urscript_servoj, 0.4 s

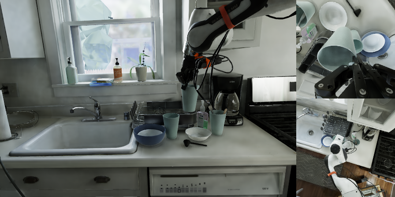R joints 37 18 -31 -98 3 136 0, 727 91 292, 39 -6 -92, -10 99 -11, 4. Camera 55 666 439, 85 -47 -22, -49 -87 -4
servoj([0.6435, 0.3177, -0.5472, -1.7174, 0.0521, 2.3755, 0.0068])
rq_move(244)

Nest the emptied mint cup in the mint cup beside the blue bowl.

servoj([0.5332, 0.6786, -0.4675, -1.2101, 0.1543, 2.2029, 0.0189])
rq_move(255)
